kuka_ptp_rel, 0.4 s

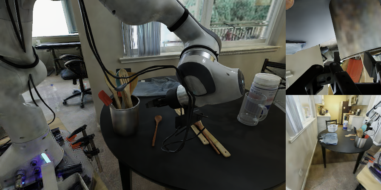R joints -52 28 10 -109 31 88 -134, 418 -178 169, -10 84 -53, -97 3 23, 40. Camera 37 -572 505, 57 68 -47, 75 -66 -3

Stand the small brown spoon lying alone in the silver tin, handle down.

PTP_REL {A1 10.97, A2 -5.45, A3 0.05, A4 -3.08, A5 -15.24, A6 13.59, A7 28.92}
GRIP(33.0)
